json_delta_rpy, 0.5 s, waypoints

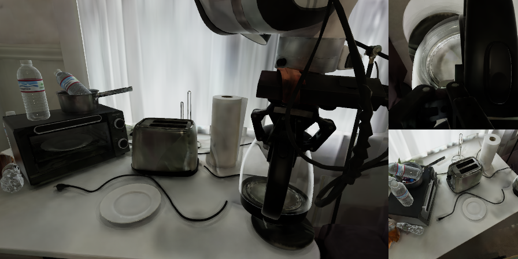R 435 -356 227, 14 3 -99, 7 100 4, 39. Camera 47 -304 403, 90 30 -33, 32 -95 2

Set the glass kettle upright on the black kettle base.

{"arm": {"position": {"x": 7.6, "y": -33.5, "z": 13.3}, "rotation": {"roll": 0.7, "pitch": -2.4, "yaw": 7.4}, "grip": 0.00}}
